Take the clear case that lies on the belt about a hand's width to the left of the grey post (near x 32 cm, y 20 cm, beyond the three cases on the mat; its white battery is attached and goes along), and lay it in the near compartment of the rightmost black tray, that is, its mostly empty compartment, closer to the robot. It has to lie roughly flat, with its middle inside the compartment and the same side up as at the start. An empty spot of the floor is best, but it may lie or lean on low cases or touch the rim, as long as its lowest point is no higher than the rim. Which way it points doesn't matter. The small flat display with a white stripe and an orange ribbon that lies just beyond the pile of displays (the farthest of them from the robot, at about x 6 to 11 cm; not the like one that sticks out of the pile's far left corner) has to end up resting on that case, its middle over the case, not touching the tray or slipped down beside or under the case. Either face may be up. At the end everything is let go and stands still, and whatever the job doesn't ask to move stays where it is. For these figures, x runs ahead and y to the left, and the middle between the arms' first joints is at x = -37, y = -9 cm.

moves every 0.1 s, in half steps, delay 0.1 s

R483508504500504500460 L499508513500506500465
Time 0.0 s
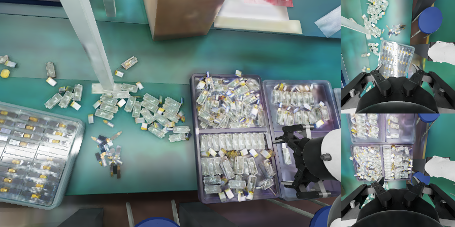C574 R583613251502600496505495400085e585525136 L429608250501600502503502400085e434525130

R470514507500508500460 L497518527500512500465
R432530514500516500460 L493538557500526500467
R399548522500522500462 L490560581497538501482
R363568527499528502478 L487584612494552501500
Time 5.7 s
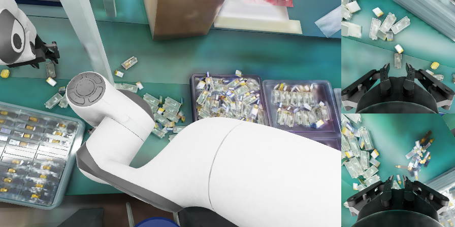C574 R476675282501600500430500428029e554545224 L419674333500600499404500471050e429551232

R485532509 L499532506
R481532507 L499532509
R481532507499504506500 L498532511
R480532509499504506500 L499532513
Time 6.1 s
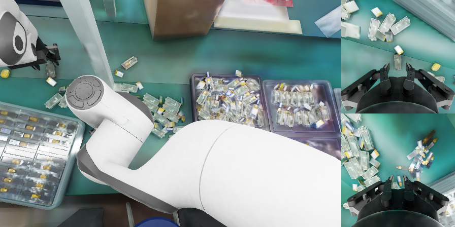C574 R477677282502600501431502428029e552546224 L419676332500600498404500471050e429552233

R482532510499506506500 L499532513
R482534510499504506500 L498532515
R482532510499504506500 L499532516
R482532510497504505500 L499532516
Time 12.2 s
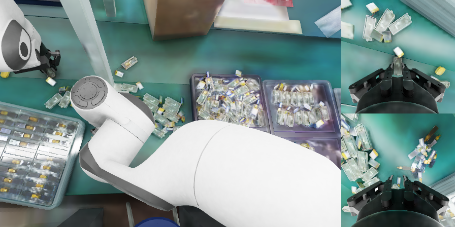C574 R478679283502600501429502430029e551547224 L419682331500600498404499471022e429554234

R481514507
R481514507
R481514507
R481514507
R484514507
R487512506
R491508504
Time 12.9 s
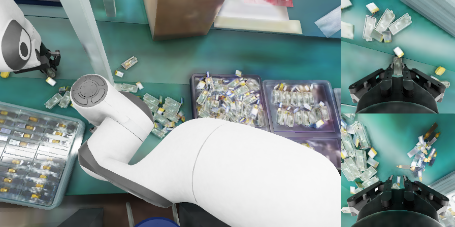C574 R477680284501600500428501431029e551548225 L419682331500600498404499471022e429554234

R494502501
hold
R499496497
R501496498
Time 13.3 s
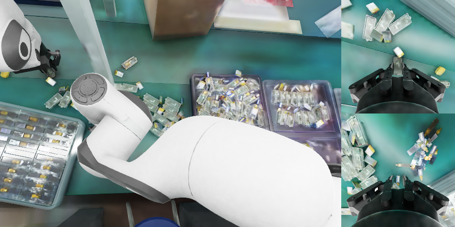C574 R475681284500600499427499431029e550549226 L419682331500600498404499471022e429554234

R502496497
R503496499
R504496500
R504496500
R504496500
R504496500
R504496500
R504496500
R503496499
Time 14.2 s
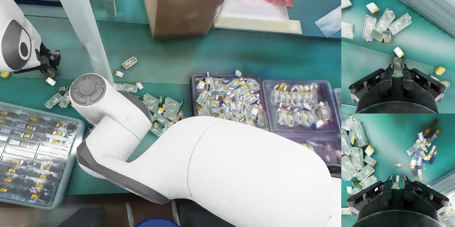C574 R475681284500600499428500431029e550549226 L419682331500600498404499471022e429554234

R504498498
R502498497
R503500495
R503500495
R505502496
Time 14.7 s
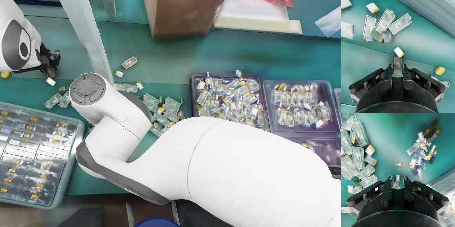C574 R475680284500600500428500431029e550549225 L419682331500600498404499471022e429554234

R504500498
R503504499
R500506500
R500508500
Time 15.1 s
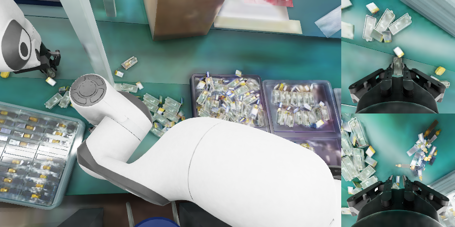C574 R476681284501600500428500431029e550549225 L419682331500600498404499471022e429554234

R497510501
R496512502
R496514502
R495516504
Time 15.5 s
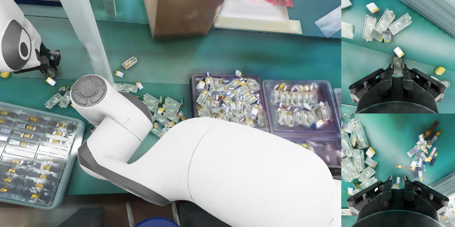C574 R476681284501600499428500431029e550549225 L419682331500600498404499471022e429554234

R493518503e484510499
R492520505e484512499
R491520504
R500500500500500500500
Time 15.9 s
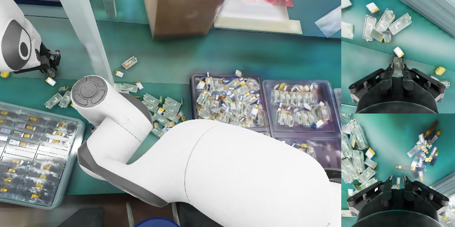C574 R477682283501600500427501432029e549549224 L419682331500600498404499471022e429554234

hold
hold
hold
hold
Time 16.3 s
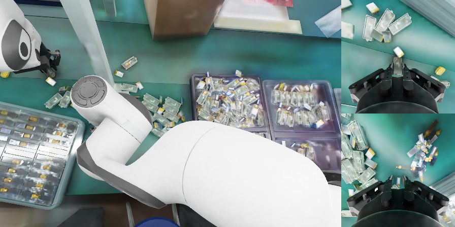C574 R477682283501600500426501433029e549549224 L419682331500600498404499471022e429554234

hold
R500500500500498500471
R500500500500498500471
R499500502500498500474
R500502500500498500489
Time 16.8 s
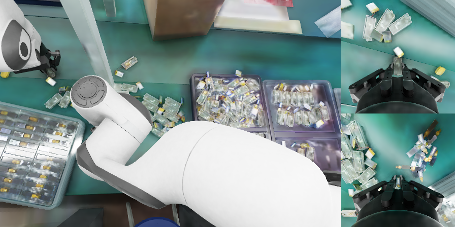C574 R476681283501600500426501433010e549548224 L419682331500600498404499471022e429554234

R500502500500498500490
R500502500500500500490
R499502502500500500490
hold
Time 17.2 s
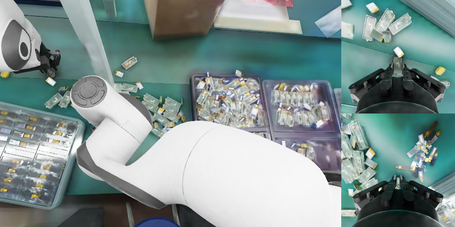C574 R477682283501600500427501432010e549548224 L419682331500600498404499471022e429554234

hold
hold
hold
hold
hold
hold
hold
R500500500
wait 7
R506498494
R510496488
R516494482 L501484498
R523492474 L501468494
R524476473 L501432487
R525460475 L502398478
R525426478 L509368449498488499490
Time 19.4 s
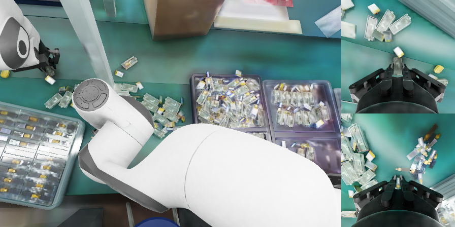C574 R478681281501600500427501432010e549547222 L419678332500600498404500471022e429552232

R525398478e533430443 L516352422498476499490
R551374468498490499490e555412424 L532378381498464499490
R577362456498478499490 L546410347499456502490
R617382446499468497490 L562452326499452502490
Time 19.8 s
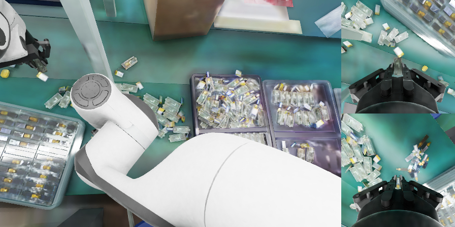C574 R479672280500600500427500432010e552541218 L420661327501600499408500462022e430541224

R648408437499462497490 L570480320499450502490
R669446429499458497490 L582496327502450501490
R678474427498456499490 L591500340502450501490
R675488428500456500490 L605500358503450502490
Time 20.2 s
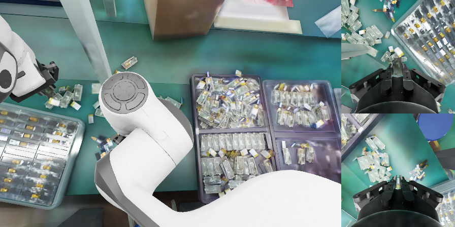C574 R498656274501600499443500418010e564527204 L433657301501600497422499437022e434527205

R670494432502454501490 L616496375503450502490
R666492434503454499490 L629496392504450500490
R664490435504454500490 L638496405504450500490
R662486437504456500490 L640498413504450500490
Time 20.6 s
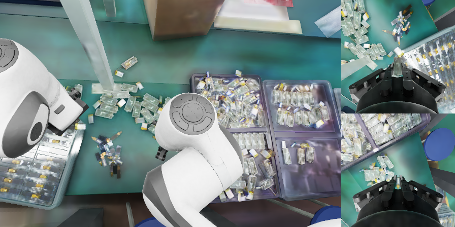C574 R523657266500600498464498407010e573521191 L451658282500600497442498419022e437522194

R661486438504456500490 L639500417504448500490
R649486442504460500490 L639500422504448500490
R637486447504462500490 L638502423504448500490
R613488455504468500490 L638502423503450499490
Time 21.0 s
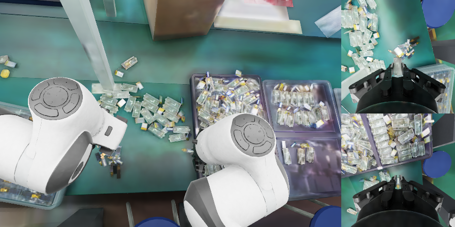C574 R546657258500600498486498401010e579518178 L474659269499600498465498406022e441521188

R595488461504472500490 L639502424504450498490
R570490471504480500490 L638502426504450498490
R554490477504484500490 L637506428503450499490
R533492485504490498490 L621528439503466499490
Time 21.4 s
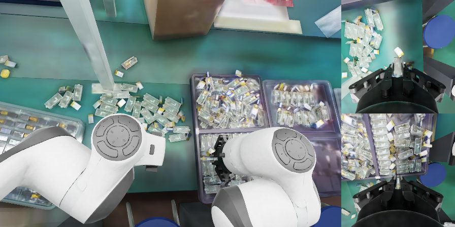C574 R559656253499600498499498400010e584517170 L496660257500600499491499400022e446521186

R520492491504494498490 L606552451501480498490
R513494494 L574578476499492497490
R512494496 L547598492
R511494497 L526596507
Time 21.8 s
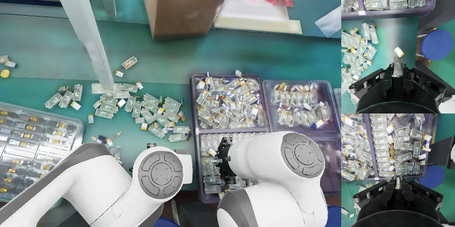C574 R561656252499600499501499400010e585517167 L510665247500600502501502400022e450522187

R511494497 L518586516
R511494497 L515566521
R511496497 L514550523
R507498497 L514538523
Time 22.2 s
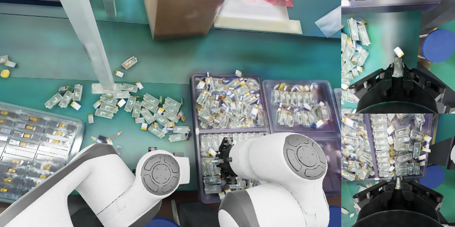C574 R562655252499600499502499400010e585517166 L511676245500600500501500400022e455526196

R503498499 L515534521
L513526520
L512522519
L512518519
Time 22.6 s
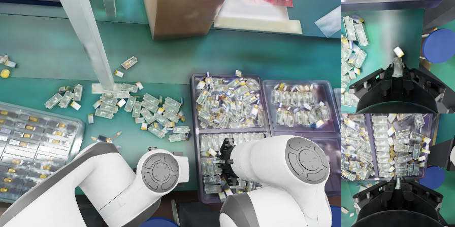C574 R562655252500600500503500400010e585517165 L511679246500600500501500400022e457528198

L512516519
L512514519
L512514519
L510514518
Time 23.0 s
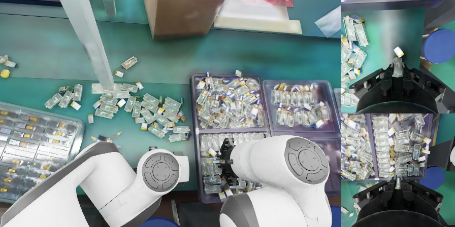C574 R563655252500600500503500400010e585517165 L511679246500600500501500400022e457528199

L507512511
L504508505
hold
hold
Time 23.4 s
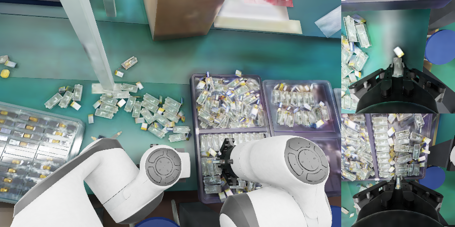C574 R563655252500600500503500400010e585517165 L513681248500600500502500400022e459530201

L498496499
L498496499
L498496499
L498496499
L498496499
L498496499
L498496499
L498496499
L498496499
L498496499
L498496499
L498496499
L498496499
L498496499
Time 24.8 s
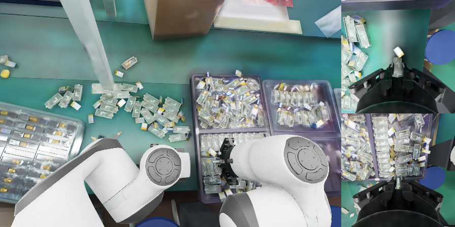C574 R563655252500600500502500400010e585517165 L513681248500600500502500400022e459530201

L498496499
L498496499
L498496499
L498496499
L497494498499500502528
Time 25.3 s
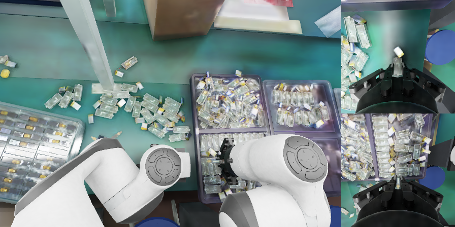C574 R562655252500600500503500400010e584517165 L513681248501600500502500400022e459530201

L497494498499500502528
L498494496499500502528
L496494495499500502519
L498478496499500502507
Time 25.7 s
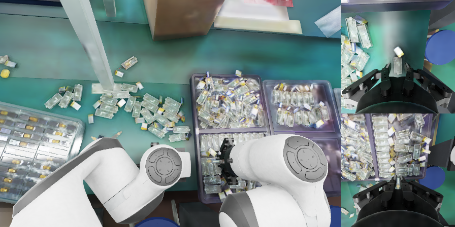C574 R562655252500600500503500400010e584517165 L513680249500600500502500400046e459529200

L497464493
L494428494
L491398492
R482502498 L457376490
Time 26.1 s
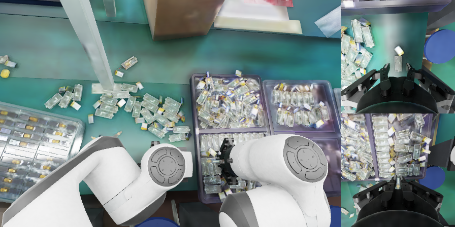C574 R562655252500600500503500400010e584517165 L513675249499600501502501400050e456527196

R466506498 L424366486
R426512494 L375388481
R394518492 L342412477
R357524491 L326438473
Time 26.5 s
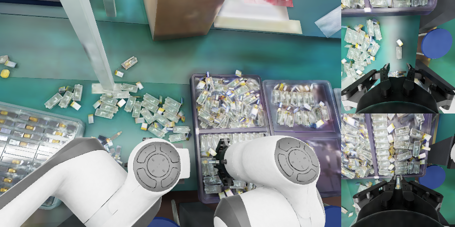C574 R559655251501600500503500400010e584517166 L506659250498600501503501400050e447520183

R333530492 L321452473
R330542493 L326456473499502494500
R333550495497502505490 L332456475497502493500
R366570499497502505490 L344456478500502493500
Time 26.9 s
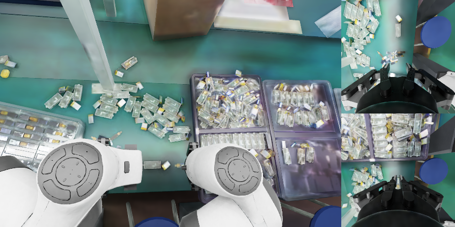C574 R535658248502600501504501400010e578517174 L476649247497600500504500400050e434517163

R398586505 L355456480500504493500
R435592509 L376462484501504494500
R461590509 L393466487502506497500
R478572510 L419476490501506498500
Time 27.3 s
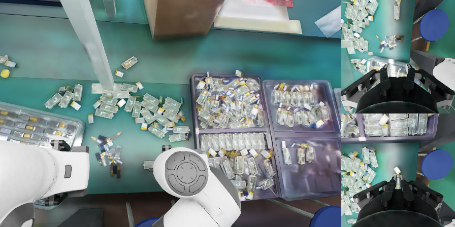C574 R520668247502600501504500400010e571520189 L455643245499600499505499400050e427519149

R486554510 L440482493501506498500
R491536511 L464490497501506498500
R493526512 L479496499501506498500
R494516510 L488498497500506500500
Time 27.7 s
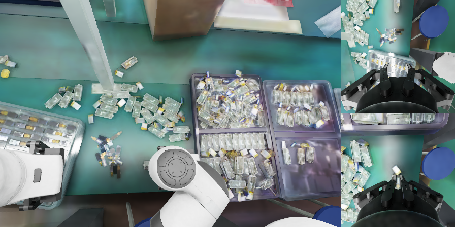C574 R518677247501600499503499400010e567524199 L447641244500600500505500400050e425521142

R495510508 L489500498500506500500
R496508507 L491498499500506500500
R496508507 L491498499501506498500
R496508507 L491498499
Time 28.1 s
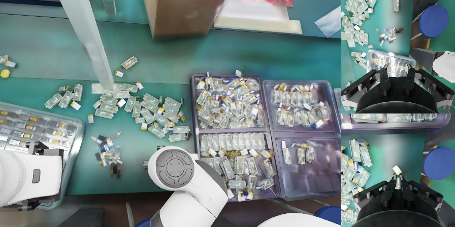C574 R518677248501600499503499400010e566525200 L446641244499600500504500400050e425521142

R497508505 L493498500
R500504504
hold
R501496503
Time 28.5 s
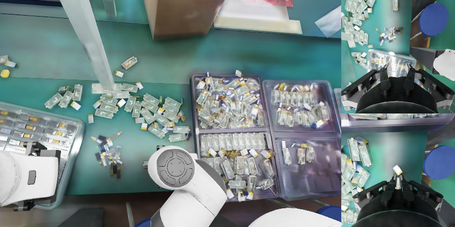C574 R517679248500600499503499400010e566525201 L445641244500600500502500400050e426521141

R502496501
R502496501
R503496499
R503496499
R503496499
R503496499
R503496499
R503496499
R503496499
R503496499
R503496499
R503496499
R503496499
R501496498
R502498497
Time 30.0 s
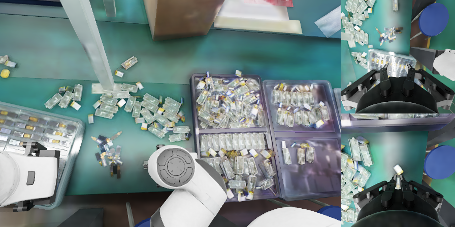C574 R517679249500600500503500400010e566525201 L445641244500600501502501400050e425521141

R502500497
R503500495
R503500495
R502500497
hold
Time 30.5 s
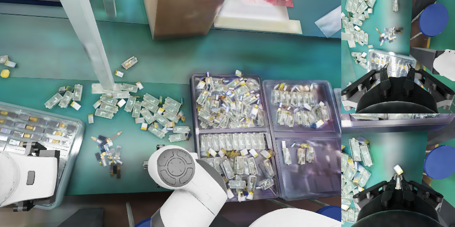C574 R517678249500600500503500400010e566525201 L445641244500600500503500400050e425521141

hold
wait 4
R500502500500500500530
R500504500500500500530
R500504500500500500530
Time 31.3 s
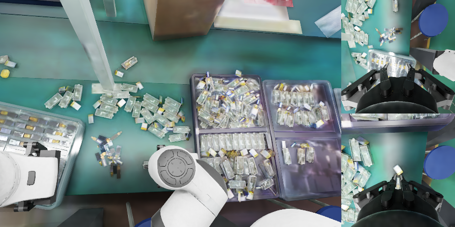C574 R517678248500600500503500400016e566525201 L445641244500600500502500400050e425521141

R500504500500500500518
R493508500500500500506
R487512501
R483514501
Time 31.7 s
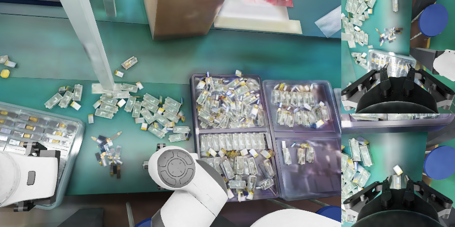C574 R517678248500600500503500400040e566525201 L445641244500600500503500400050e425521141

R480518502497502501500
R483518504
R486518508
R487518509
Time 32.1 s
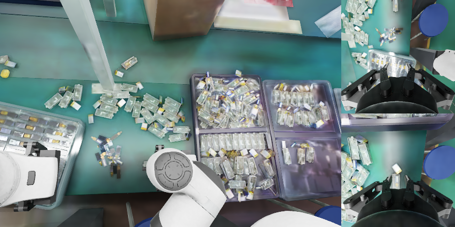C574 R516679247500600500503500400040e565525201 L445641244500600501503501400050e425521141

R487518509
R487518509
R487518509
R489518507
R491516506
R495510504
R496504502
